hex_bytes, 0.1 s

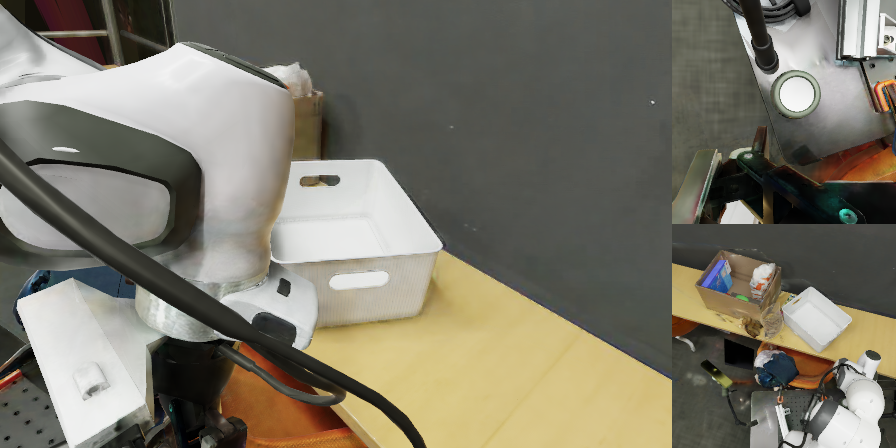R -129 386 196, -21 96 -19, -68 -1 74, 89. Camera 549, 2 54 84, 100 -5 0

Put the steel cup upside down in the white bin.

7FE7EA855800800800000
